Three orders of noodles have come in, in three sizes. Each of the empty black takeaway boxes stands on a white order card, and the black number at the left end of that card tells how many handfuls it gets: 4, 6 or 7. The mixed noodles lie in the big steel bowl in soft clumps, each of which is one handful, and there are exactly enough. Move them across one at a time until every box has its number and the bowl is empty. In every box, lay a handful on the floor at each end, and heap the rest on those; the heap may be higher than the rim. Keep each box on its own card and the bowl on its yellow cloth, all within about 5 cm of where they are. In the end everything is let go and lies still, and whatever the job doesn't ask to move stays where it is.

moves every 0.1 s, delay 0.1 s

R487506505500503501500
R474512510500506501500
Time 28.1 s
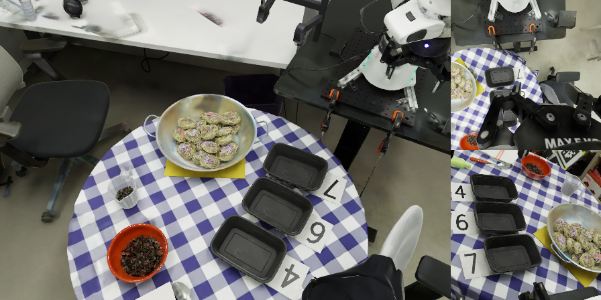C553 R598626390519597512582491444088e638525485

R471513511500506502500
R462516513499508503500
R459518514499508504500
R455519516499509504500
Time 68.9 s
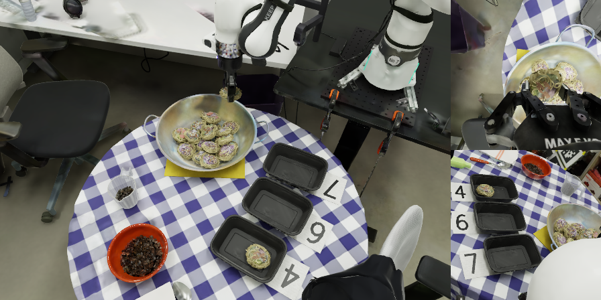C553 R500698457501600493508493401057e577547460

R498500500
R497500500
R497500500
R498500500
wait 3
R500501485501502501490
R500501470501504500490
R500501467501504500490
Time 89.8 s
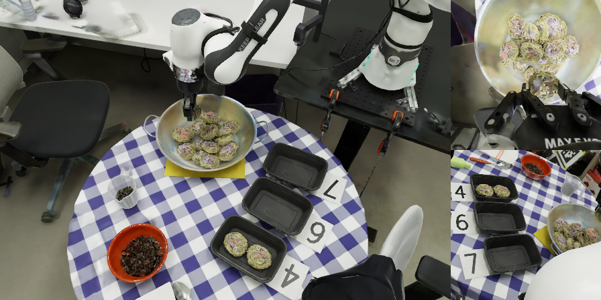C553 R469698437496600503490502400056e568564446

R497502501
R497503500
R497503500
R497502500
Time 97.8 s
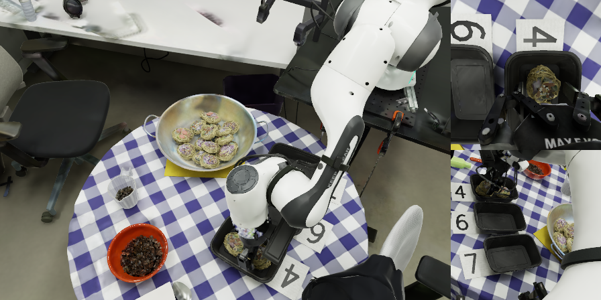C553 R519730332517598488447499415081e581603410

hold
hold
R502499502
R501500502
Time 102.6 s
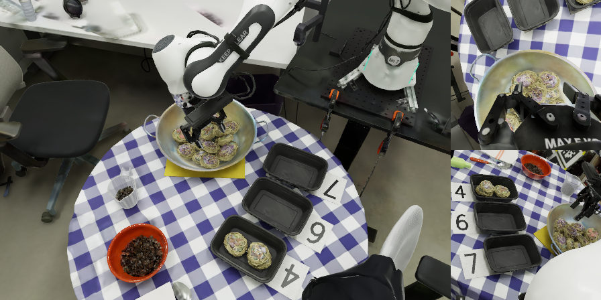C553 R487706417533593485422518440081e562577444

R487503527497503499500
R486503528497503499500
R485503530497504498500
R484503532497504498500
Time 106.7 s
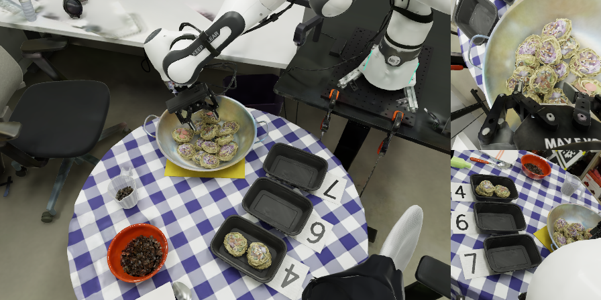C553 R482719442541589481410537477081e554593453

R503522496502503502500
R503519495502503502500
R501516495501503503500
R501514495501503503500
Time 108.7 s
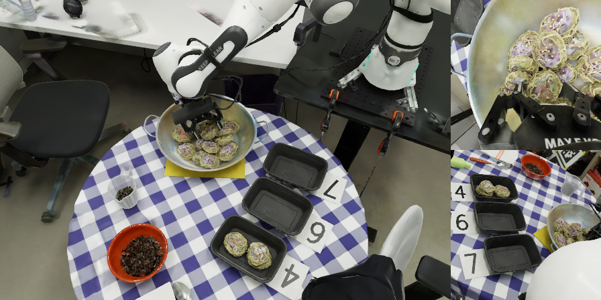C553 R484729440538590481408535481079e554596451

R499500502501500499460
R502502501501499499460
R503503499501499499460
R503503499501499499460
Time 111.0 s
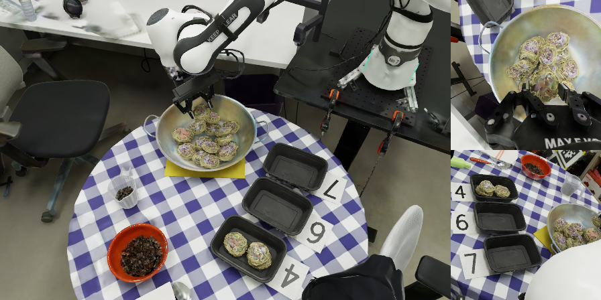C553 R479700440527596493416520450056e562573448

R501492512500497504490
R497495511500498504490
R496495509500498504490
R497493505500499503490
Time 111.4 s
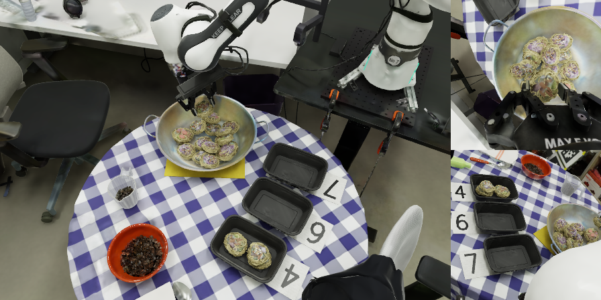C553 R480699442526596494417519448056e564570448

R498493501
R499495498
R499498498
R499501498
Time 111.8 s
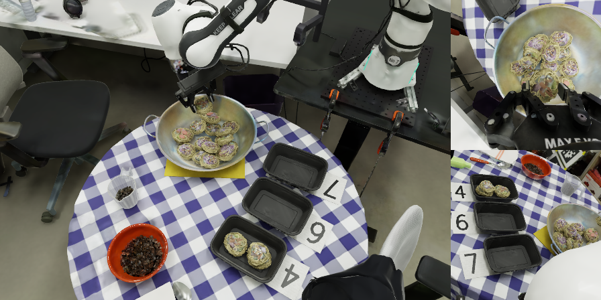C553 R479697443524597494417518448056e565569447

R499503499
R499503500
R499502499
R498502500
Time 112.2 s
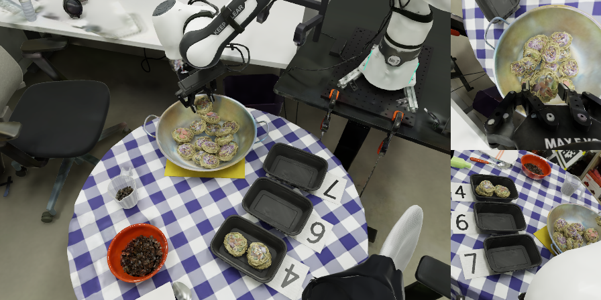C553 R480697443524597494416518448056e565568447

R498502500
R498502500
R498502500
R498502500
R498502500
R498502500
R498501500
R498501500
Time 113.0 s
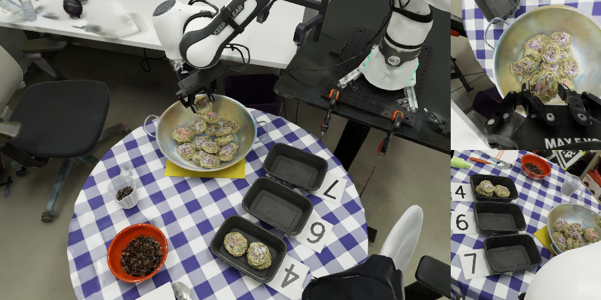C553 R480698443524597494416518448056e565569447

R498500500
R498500500
hold
hold
hold
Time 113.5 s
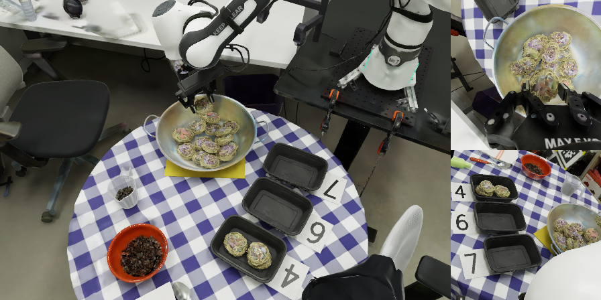C553 R479698443524597494416517448056e565569447

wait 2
R504500485500498500490
R507501471500496501490
R509501465500496501490
R512501457500495502490
R513502454500495503490
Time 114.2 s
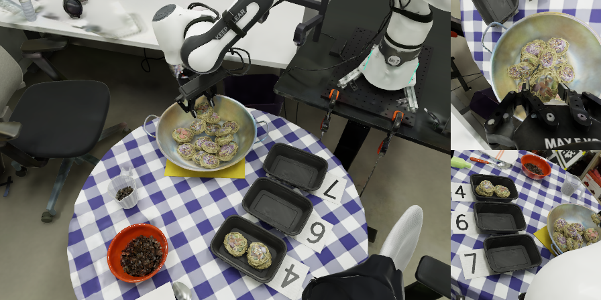C553 R480698437524597494418517445056e565569445

R515502452500495503490
R514501463501497503490
R516501463501498503490
R516500462501498503490
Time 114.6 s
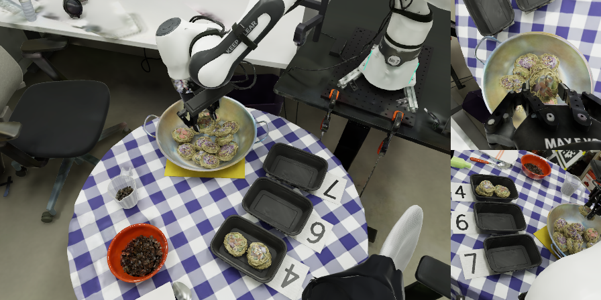C553 R482699422521598495422514439056e568569440

R518500458500497503490
R516499466501498502490
R517499464501497502490
R517499463501497502490
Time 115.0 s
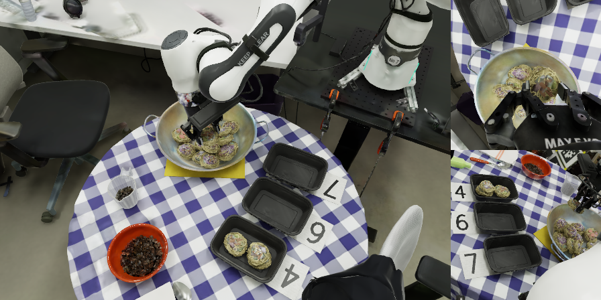C553 R485700411519598495424512436056e570569436

R517500458501496503490
R515500466501497503490
R515500465502497503490
R514500463502497503490
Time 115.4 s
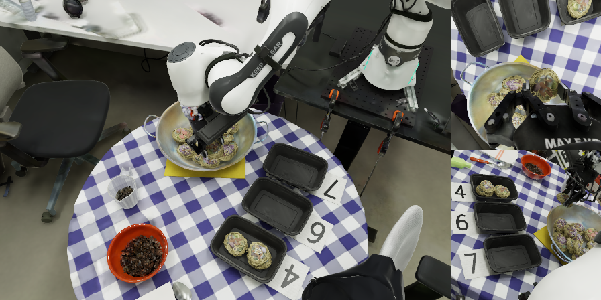C553 R489700398517598495427509432056e573569432

R514501459502496503490
R511501467502497503490
R510502465502496504490
R510503463503496504490
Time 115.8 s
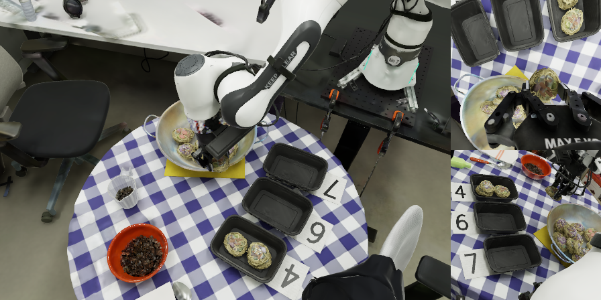C553 R493700387516599494430507429056e575570428

R511503458503495504490
R509503465503496503490
R508503464503496504490
R508503462502496504490
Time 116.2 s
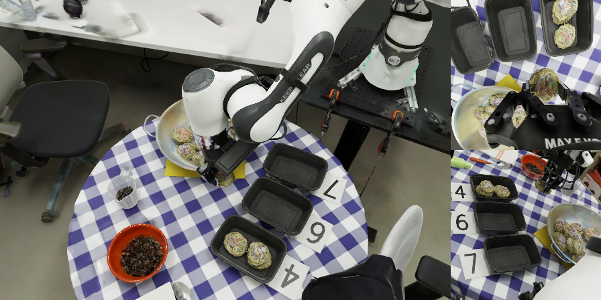C553 R496700377514599495433506426056e577571424

R508503458502495504490
R507503465502496504490
R507504463502496504490
R508506461502496504490
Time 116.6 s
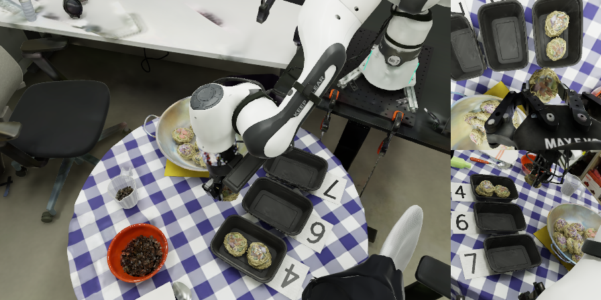C553 R498701365512599495437504423056e579574421

R509507456502496505490
R507506464503497504490
R507514465503496504490
R506521466502496504490
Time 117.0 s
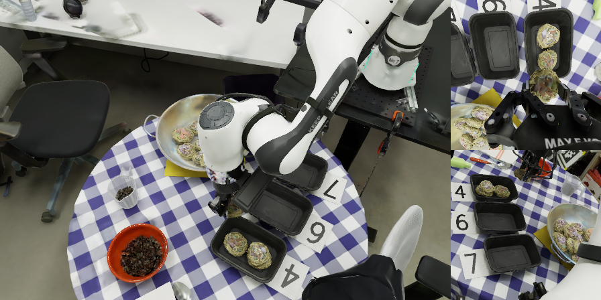C553 R501702353509599495441502419056e581580416

R506527464502495504490
R504523472502496504490
R502530478502497504490
R500535484502498504490
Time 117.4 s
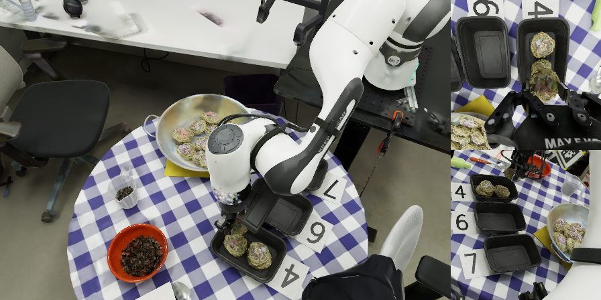C553 R504709345508600496445501417056e581587413

R498537487502498504490
R498530490502499504490
R497526492501499503490
R497521494
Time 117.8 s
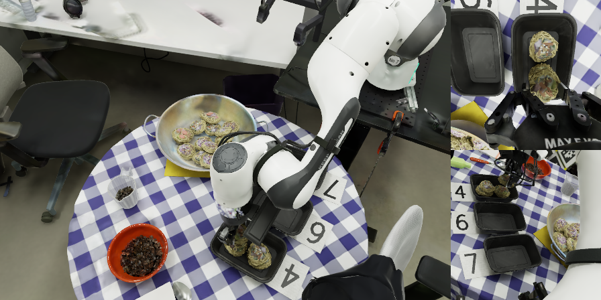C553 R504720343507600497447501415056e581595411

R497518495
R497514496
R497512496
R497511496
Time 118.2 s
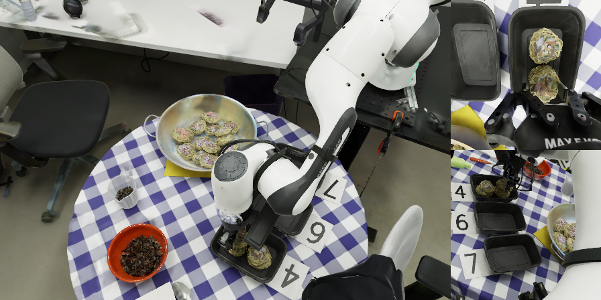C553 R504725343506600497447501415056e580600411

R497510496
R498508496
R498505496
R498502496
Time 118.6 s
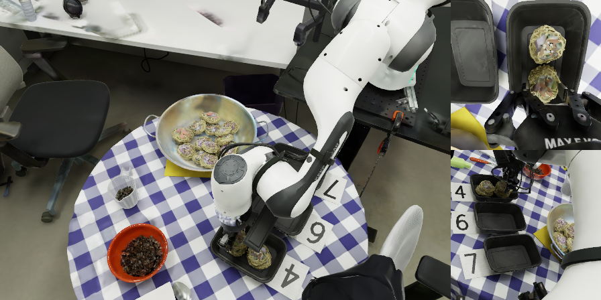C553 R504727343506600497447501415056e580603411

R499502496
R499504496
R499505496
R499506497
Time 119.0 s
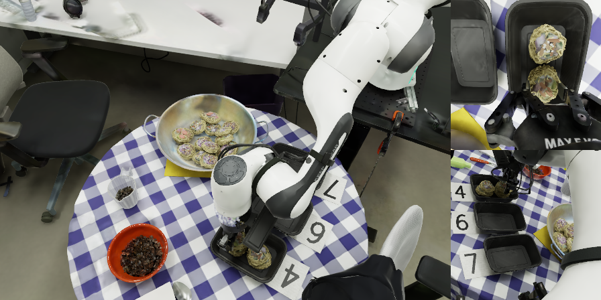C553 R504728343506600497448501415056e580603411

R499504497
R500504497
R500504497500501502525
R500504497500501502525
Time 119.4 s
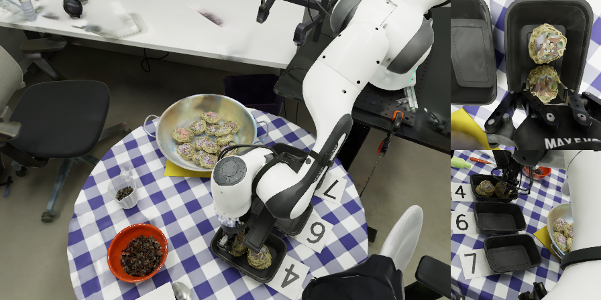C553 R504728343506600497448501415056e580604411

R500504497500501502525
R500503497501501501519
R500502498501501501510
hold
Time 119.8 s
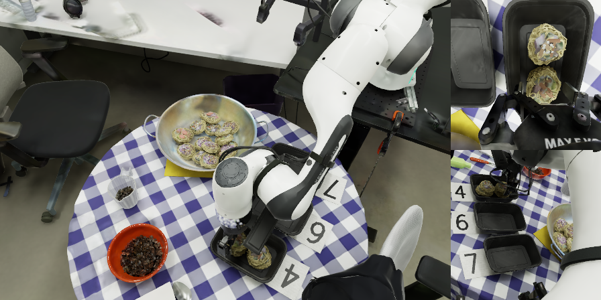C553 R504729342505600497447500415081e580605411

hold
hold
hold
hold
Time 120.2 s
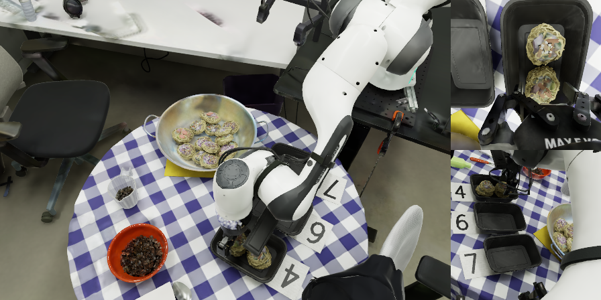C553 R503729342504600497447500416081e579605411

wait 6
R501495501
R502491502
R503485503
R503478505
R503462507
R504449509501498499500
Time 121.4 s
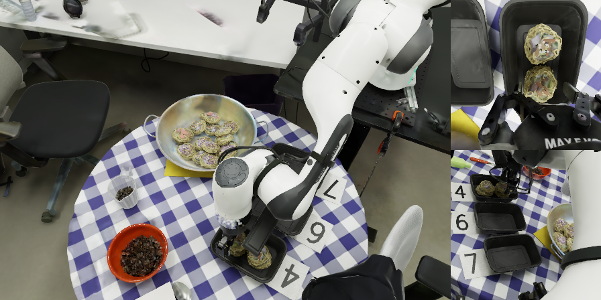C553 R502726341503600497446499416081e579602412

R501438524501493498494
R500432538502488497494
R500445553502486496495
R500459562503486495500
